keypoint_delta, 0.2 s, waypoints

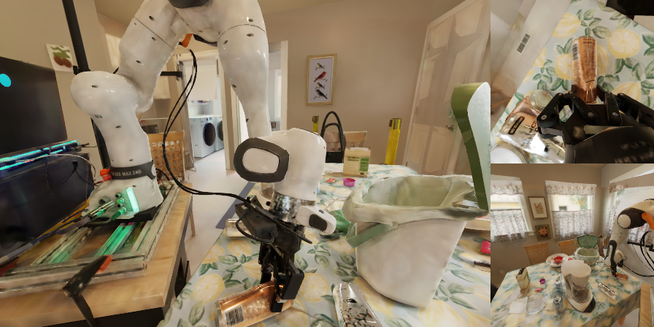R 35 376 322, -26 94 -23, -31 14 94, 56. Camera 407, -1 27 96, 100 4 0

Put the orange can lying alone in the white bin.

R501502501497501506500499497
